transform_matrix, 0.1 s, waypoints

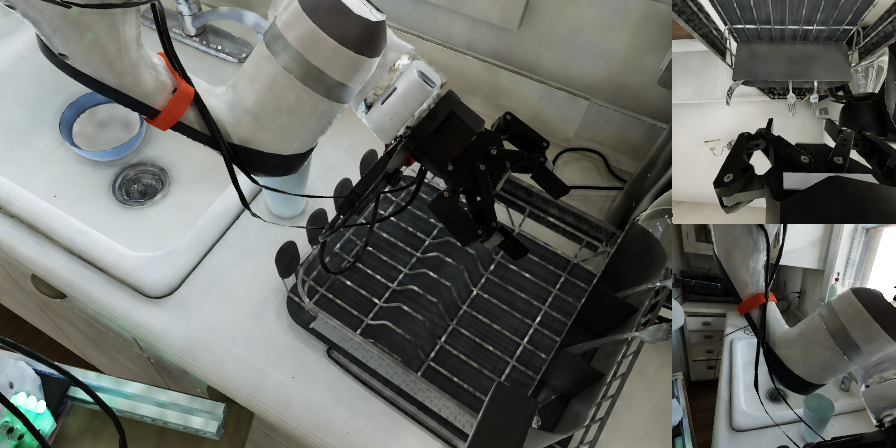R 247 -625 253, -37 -85 -37, 91 -41 0, 88. Camera -128 -498 756, 54 13 -83, 23 -97 0
matrix: 0.154 0.914 -0.375 0.247 0.341 -0.405 -0.848 -0.625 -0.927 0.003 -0.375 0.253; gripper: 0.088

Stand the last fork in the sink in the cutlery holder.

done
